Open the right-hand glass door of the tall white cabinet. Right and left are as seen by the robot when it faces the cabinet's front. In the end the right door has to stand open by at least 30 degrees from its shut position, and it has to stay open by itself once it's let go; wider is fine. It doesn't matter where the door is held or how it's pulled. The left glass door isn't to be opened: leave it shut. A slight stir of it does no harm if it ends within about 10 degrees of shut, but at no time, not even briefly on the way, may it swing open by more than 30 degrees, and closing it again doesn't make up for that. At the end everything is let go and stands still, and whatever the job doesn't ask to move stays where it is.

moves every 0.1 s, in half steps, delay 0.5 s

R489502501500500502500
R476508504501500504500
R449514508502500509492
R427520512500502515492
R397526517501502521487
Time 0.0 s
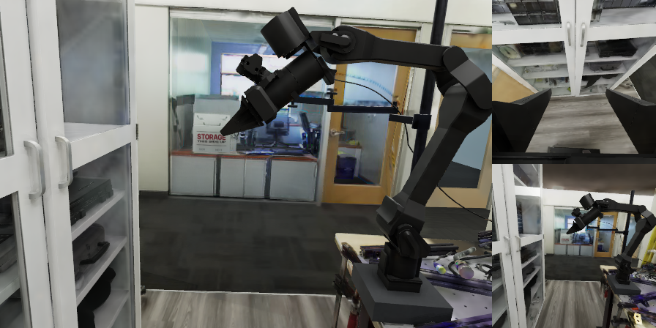C513 R491518397423564503505502600086

R379530521502502523494
R368530522504502526485
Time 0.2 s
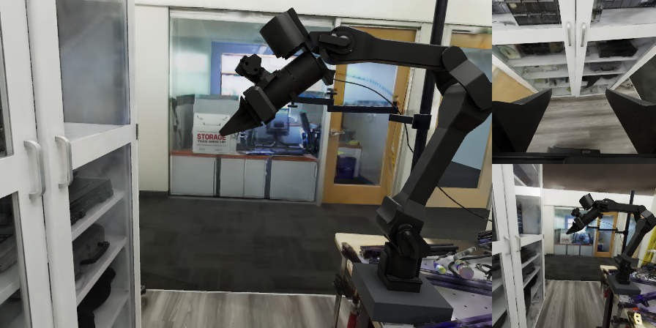C513 R489518397422563503505502600086

R366532524504502526494
R364532523503504528486
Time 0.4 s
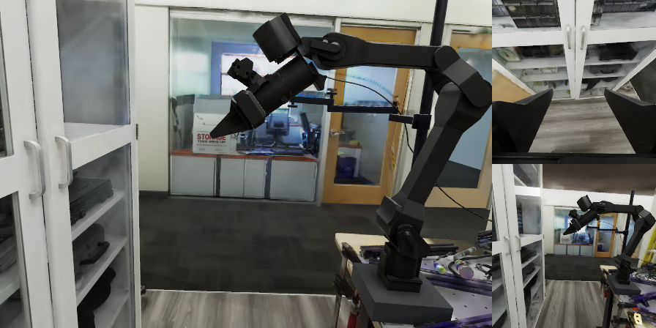C513 R482520399419559503505501600074

R366530522501502527495
R377526520502502525487
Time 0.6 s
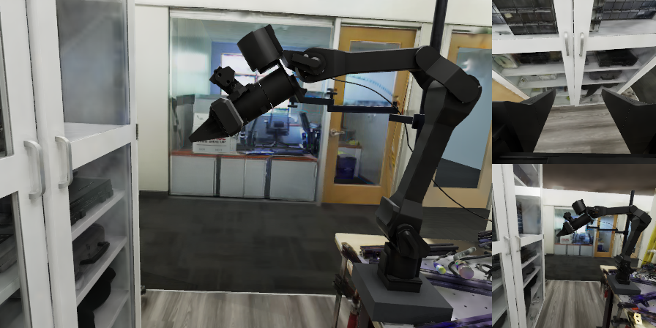C513 R469524401415552504506501600064

R388524517502502523500
R412520513501502519491
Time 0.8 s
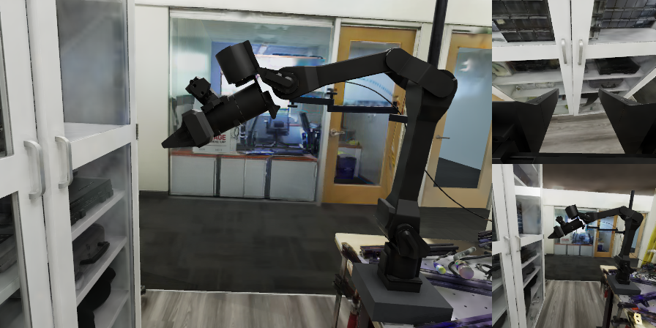C513 R456528403411545506507500600053

R429516513500502515500
R454512509500500508495
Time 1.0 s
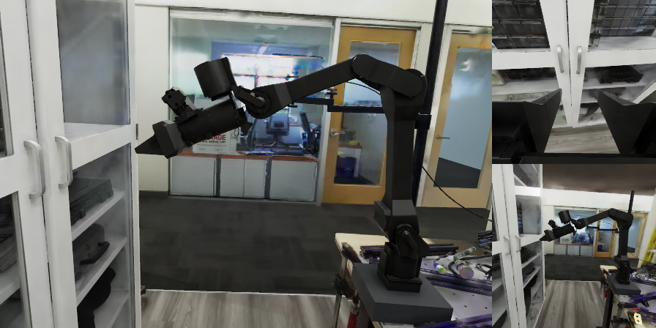C513 R443531405407536507507500600044

R472504505500500506500
R487502503
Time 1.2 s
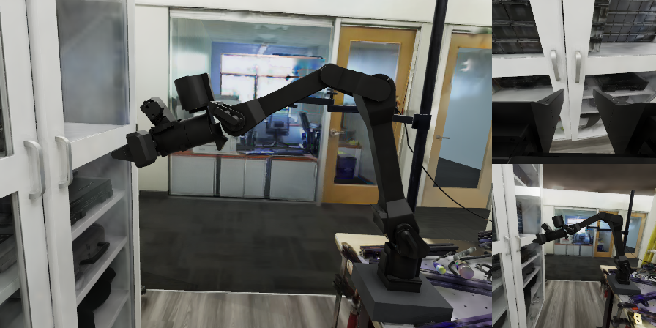C513 R431534407404528508508500600037

R494500499
hold
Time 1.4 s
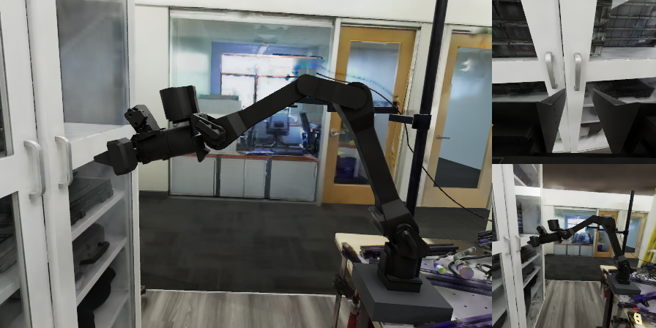C513 R424536408403523508508500600033

hold
hold
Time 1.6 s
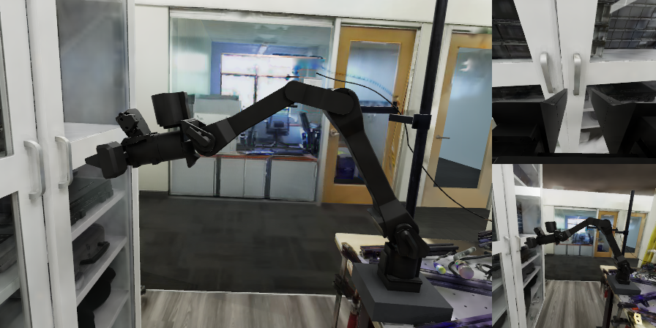C513 R421537409403521508509500600035

R487506501
R475504502
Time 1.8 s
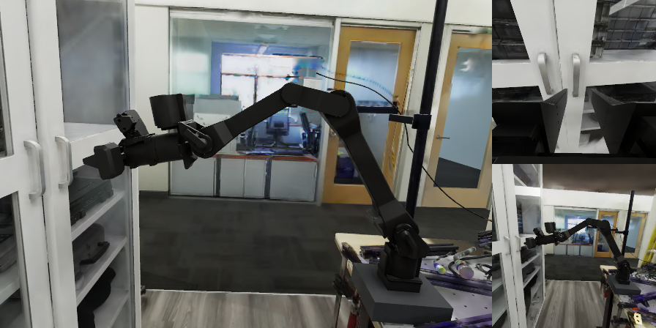C513 R420537409403521508508500600035

R458506502
R446506501
R452508502
R462504505
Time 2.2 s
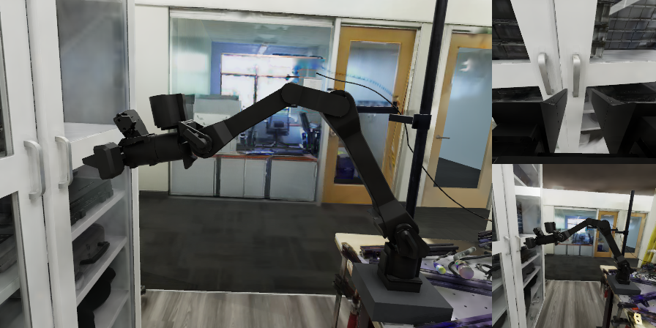C513 R419537409403521508508500600035

R475504502
R485502502
